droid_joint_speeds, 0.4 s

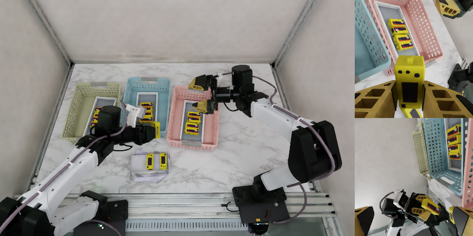R joints 14 86 54 2 -61 73, 338 -77 230, 23 94 -24, -22 -19 -96, 92. L joints -23 63 37 -12 37 -19, 239 80 169, 31 -81 -50, -54 -58 61, 25. Camera -118 41 856, 50 -7 -86, -11 -99 1

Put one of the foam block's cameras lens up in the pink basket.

[0.25, 0.08, -0.04, 0.35, -0.07, 0.54, 0.00, -0.01, 0.91, 0.06, 1.90, 0.45, -0.54, 0.81]
